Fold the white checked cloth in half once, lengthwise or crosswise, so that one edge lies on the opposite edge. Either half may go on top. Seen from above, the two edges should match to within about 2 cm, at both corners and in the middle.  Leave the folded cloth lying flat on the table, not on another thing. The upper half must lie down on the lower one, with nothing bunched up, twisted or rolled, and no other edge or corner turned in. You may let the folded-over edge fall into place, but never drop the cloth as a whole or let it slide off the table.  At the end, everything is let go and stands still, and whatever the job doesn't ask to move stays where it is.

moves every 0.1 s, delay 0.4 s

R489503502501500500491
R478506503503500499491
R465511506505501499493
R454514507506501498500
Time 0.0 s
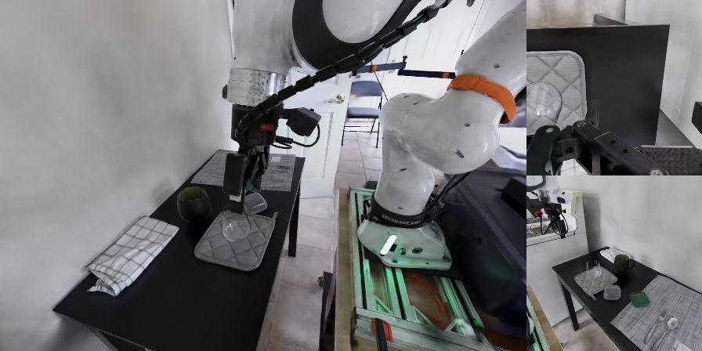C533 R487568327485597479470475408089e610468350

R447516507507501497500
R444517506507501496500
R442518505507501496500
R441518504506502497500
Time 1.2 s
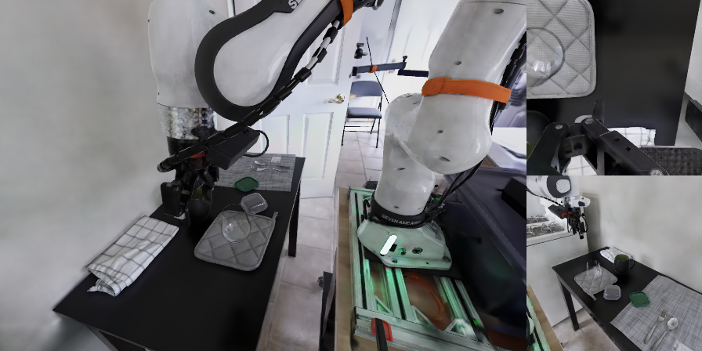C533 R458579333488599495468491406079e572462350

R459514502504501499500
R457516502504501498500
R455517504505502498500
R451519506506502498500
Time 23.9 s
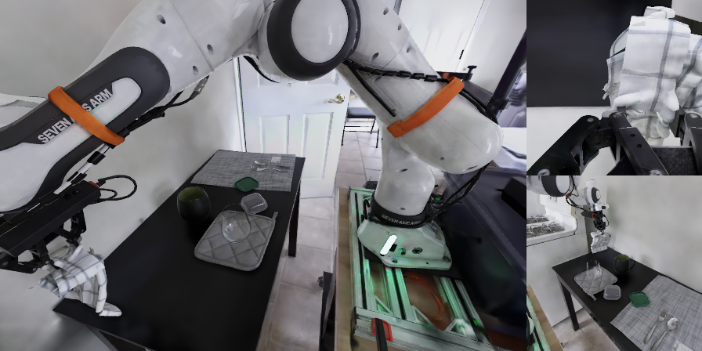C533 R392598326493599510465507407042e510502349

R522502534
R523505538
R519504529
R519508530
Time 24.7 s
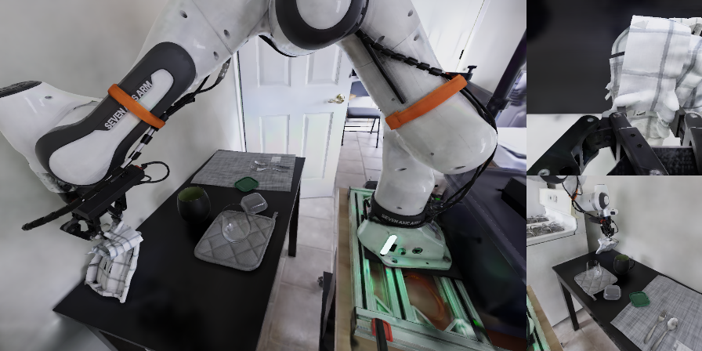C533 R400602348494599511465508407042e515494357

R516519524
R514519522
R513519520
R511516516
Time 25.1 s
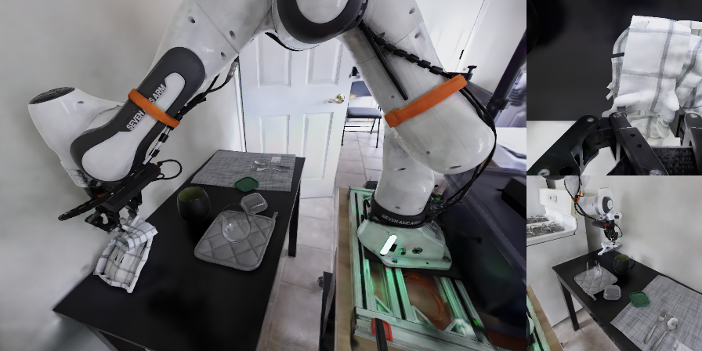C533 R404607357494599511465508407042e516492360

R509513512
R505507504
R501503498
R498500489
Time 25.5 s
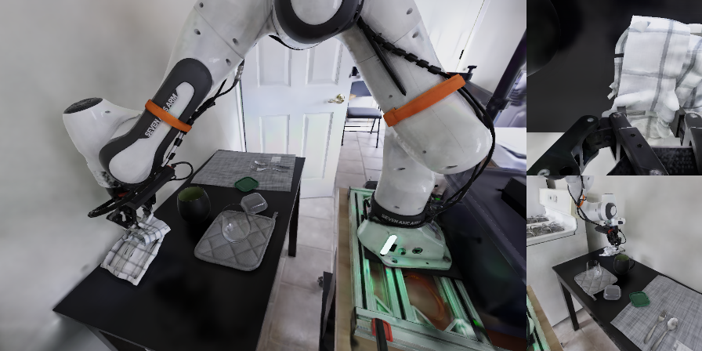C533 R408614366494599511464508407042e516492363

R495499483
R492501475
R489503469
R487508468
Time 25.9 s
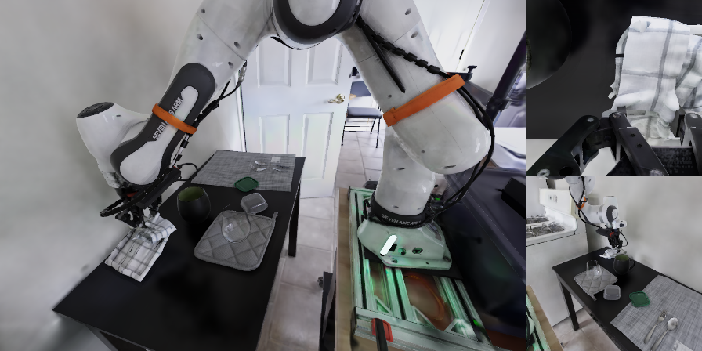C533 R408615366494599511465508407042e516492363

R486514469
R486520474
R487524479
R487524485
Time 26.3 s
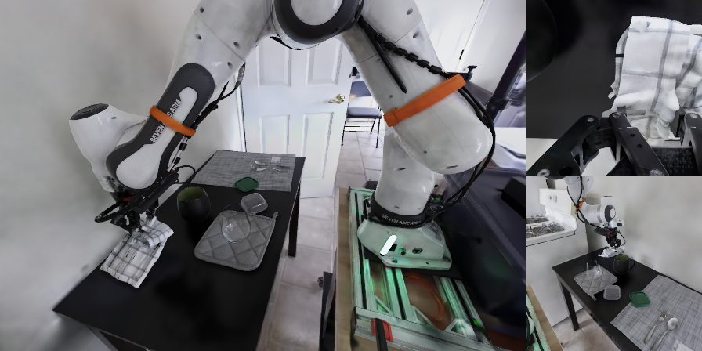C533 R407615359493599510467508406042e515493361

R488523489
R488518494
R489515496
R490511497
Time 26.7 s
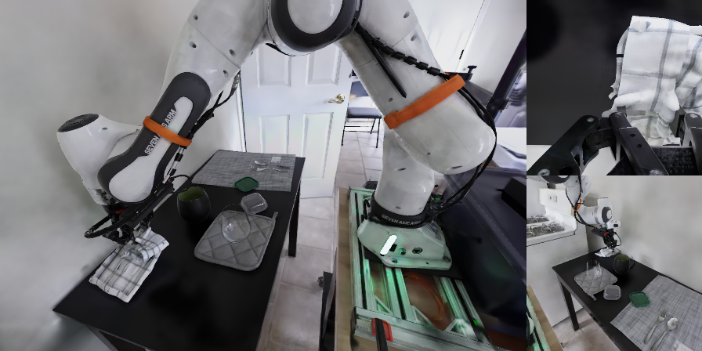C533 R406620354494599510467507406042e513496359

R490509497
R491506497501501501524
R491504497501501501524
R491502497501501501524
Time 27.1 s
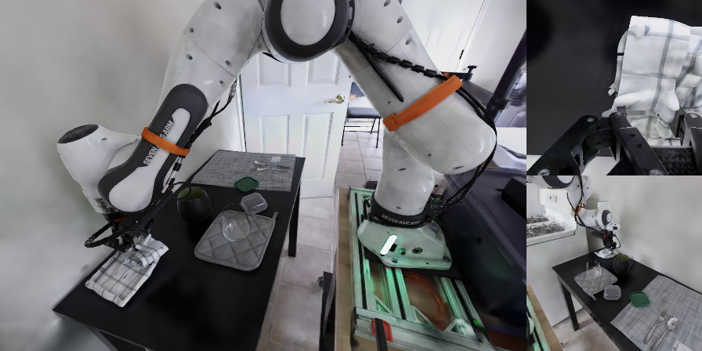C533 R406623353494599509467507406042e512498359

R492501497501501501516
R492490497501501501507
R493480497
R495463497
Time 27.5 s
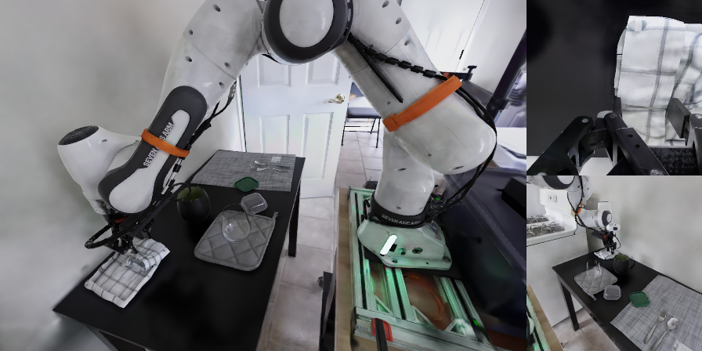C533 R405623353494599509467507406058e511498359

R498450497
R501443497
R503442496
R505453495
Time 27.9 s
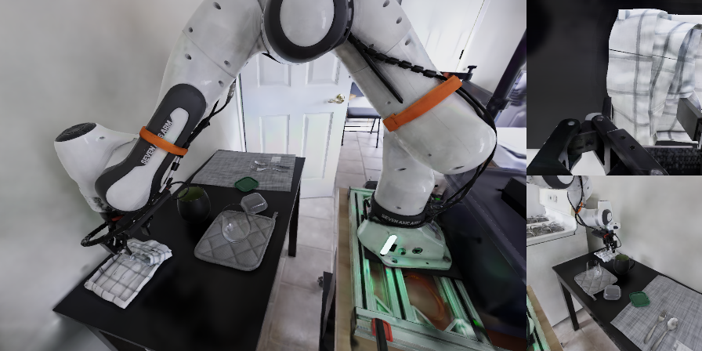C533 R403618353492599510466506406066e513496359

R505465494
R505482494
R504493494499499497500
R504500495499499497500
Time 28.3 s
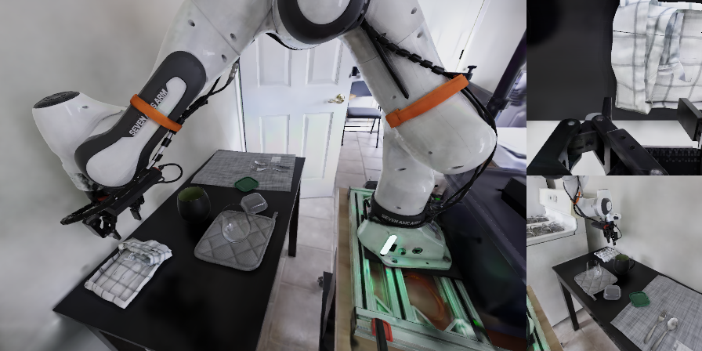C533 R402603354491599511465507407066e517491358

R504502495499499497500
R503501495
R503501495
R501501495
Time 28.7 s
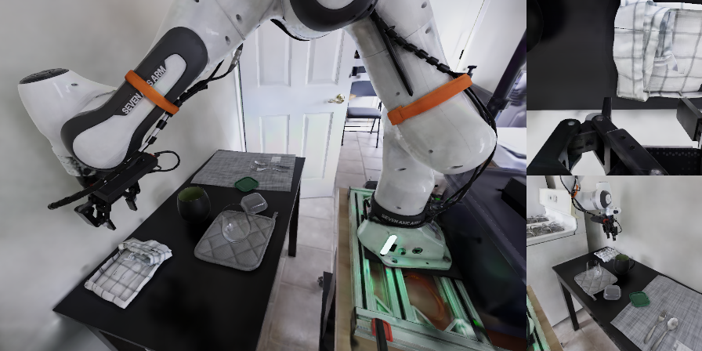C533 R403598353491599511465507407066e519489358

R500500497
R498500498
R497500500
R497501500
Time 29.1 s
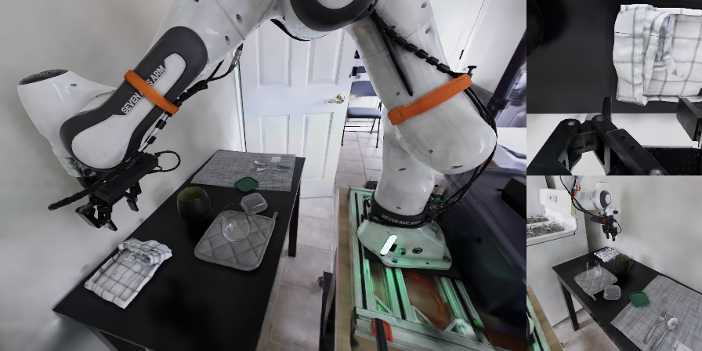C533 R404598352493599510465507406066e519489358

R498502500
R498503500
R499502500
hold
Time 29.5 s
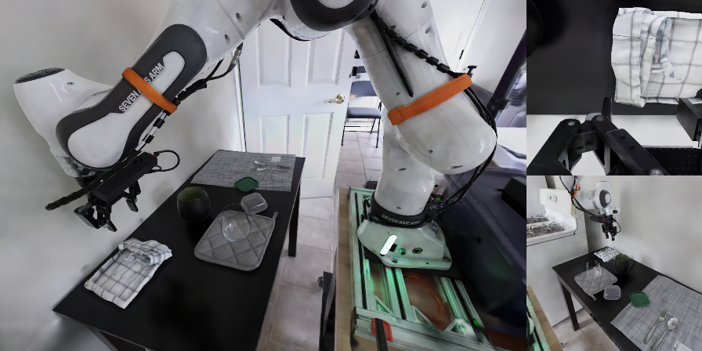C533 R404598352494599510466507406066e519489358

hold
hold
hold
hold
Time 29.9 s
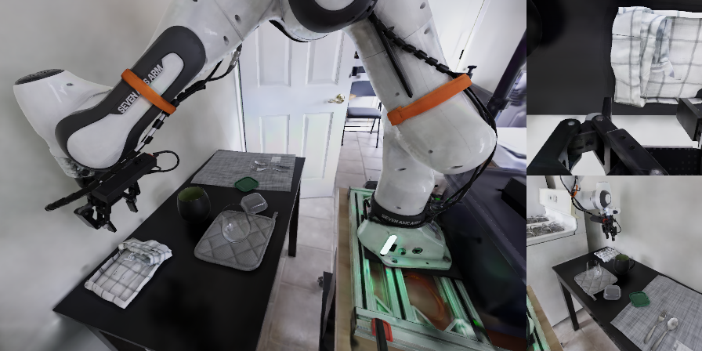C533 R403598352494599510466507406066e518489358

hold
R502511502494500503500
R504522504488499505500
R507536507483499507500
R510546511481498507500
R511542510484498507500
R512541507485498507500
R511538503485499508500
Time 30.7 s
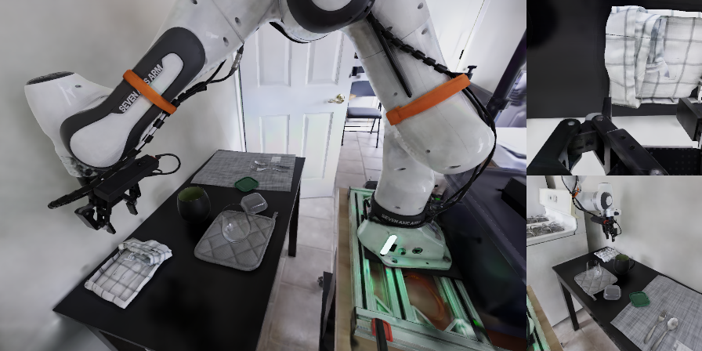C533 R403602352491600500466497406066e518490362

R510531500487499507500
R506528498492499505500
R503524496497500503500
R499520492
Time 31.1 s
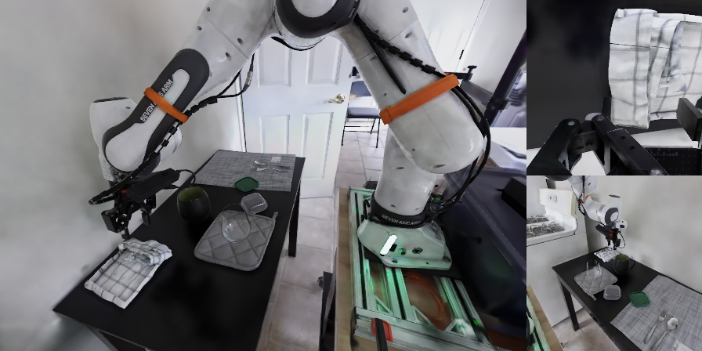C533 R406617356485597480468476408066e517493371

R498516490
R497514492
R496512495
R495511496
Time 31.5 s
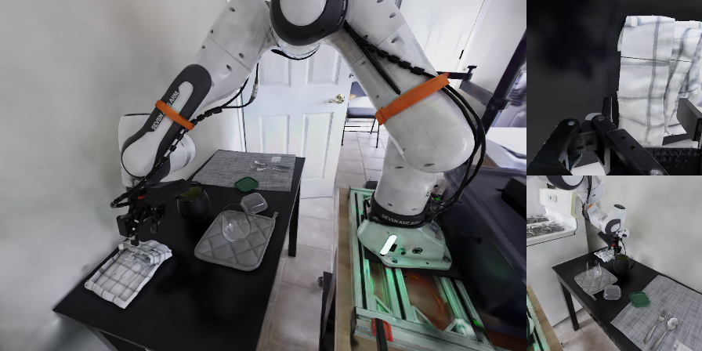C533 R407624356483595475469471409066e516497375

R495511497
R495511498
R495511498
R496509499502500502460
